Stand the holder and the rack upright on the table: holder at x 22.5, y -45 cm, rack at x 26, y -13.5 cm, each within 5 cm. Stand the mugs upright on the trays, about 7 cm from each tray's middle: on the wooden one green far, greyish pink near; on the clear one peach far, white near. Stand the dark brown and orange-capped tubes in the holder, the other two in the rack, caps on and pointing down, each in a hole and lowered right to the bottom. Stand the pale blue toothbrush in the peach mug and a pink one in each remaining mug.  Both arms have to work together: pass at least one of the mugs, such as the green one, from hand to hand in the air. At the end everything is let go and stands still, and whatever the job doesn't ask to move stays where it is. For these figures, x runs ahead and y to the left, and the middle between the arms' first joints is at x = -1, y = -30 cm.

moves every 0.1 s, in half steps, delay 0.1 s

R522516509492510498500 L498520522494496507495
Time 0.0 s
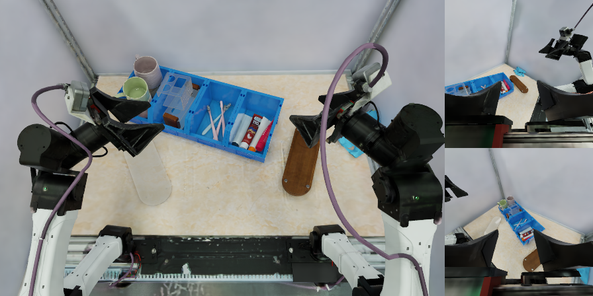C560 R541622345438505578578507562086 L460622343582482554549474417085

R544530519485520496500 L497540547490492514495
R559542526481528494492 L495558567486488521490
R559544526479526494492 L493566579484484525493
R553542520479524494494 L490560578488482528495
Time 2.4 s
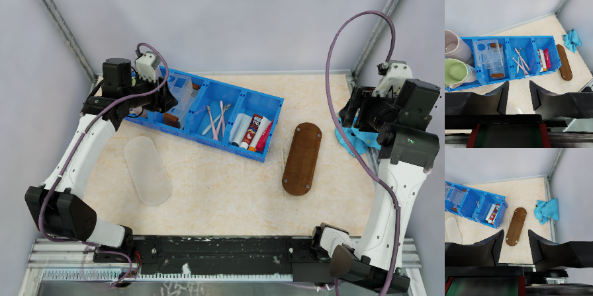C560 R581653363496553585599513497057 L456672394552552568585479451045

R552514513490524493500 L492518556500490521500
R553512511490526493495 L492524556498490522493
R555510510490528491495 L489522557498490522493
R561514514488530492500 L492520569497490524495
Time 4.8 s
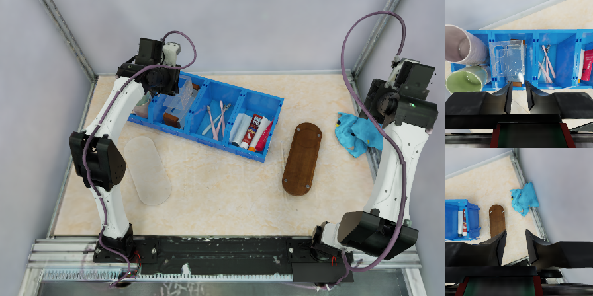C560 R602665370526570566593500463047 L453690419524574563594499466030

hold
hold
hold
L513510527501496498500
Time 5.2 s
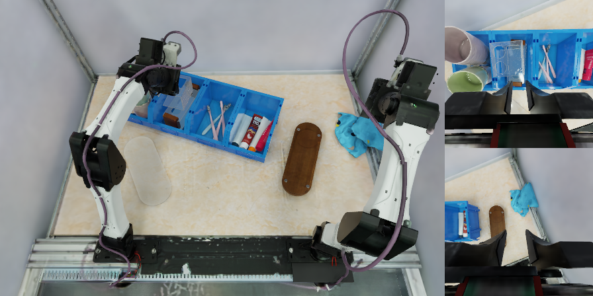C560 R602665370527570566592500462047 L453690419523574563594500465030

L523520550501494498500
L535530573501492498500
L539540574498490499500
L529532552496488499500
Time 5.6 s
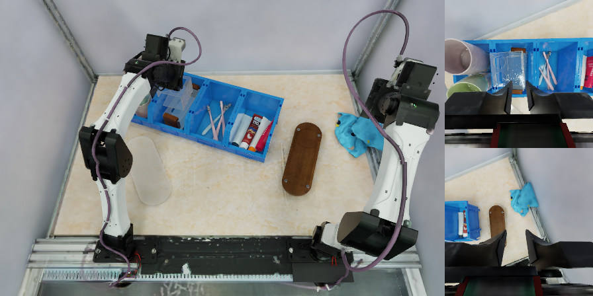C560 R602665370527570566592500462047 L457693427523573565594501466030

L519534535497488497500
L510534522495488496500
L504526514497490497500
L505530512499492496500
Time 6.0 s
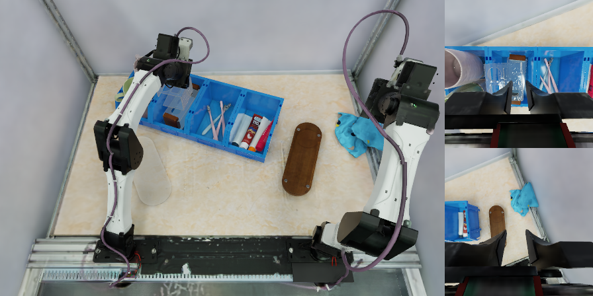C560 R602665370527570566592500462047 L460698434520574565595502468030

L503532505499494496500
L503530505501496496500
L503526505501496496500
L504514507504496495500
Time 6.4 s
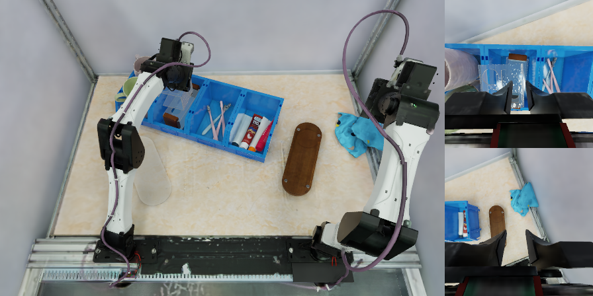C560 R602665370527570566592500462047 L460704434519575563595502469030

L505512510504496495500
L504512507501496496500
L504516507501496496500
L504522507
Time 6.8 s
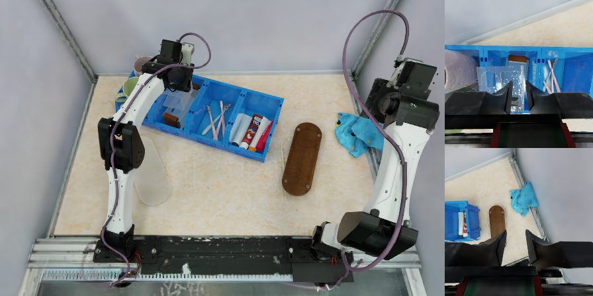C560 R602665370527570566592500462047 L461705435519574564595502469030

L504524507
L503526503
L502526501497496497500
L501524498497496497500
